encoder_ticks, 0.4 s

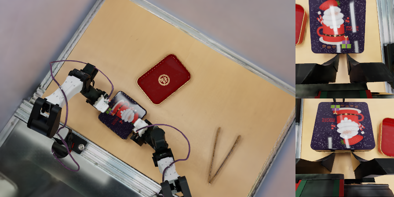R joints 47 102 36 32 -30 -20, 214 36 32, 12 86 -49, 99 -13 0, 59. L joints 6 94 51 -61 47 107, 227 226 60, -9 -75 -65, -99 11 2, 28. Camera 183 -42 1485, 12 8 -99, 52 -85 0
2584,3213,2452,2411,1709,1824,59,2112,3113,2629,1351,2583,3270,28

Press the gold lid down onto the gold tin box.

2514,3076,2376,2336,1636,1772,60,2104,3035,2689,1284,2563,3165,26
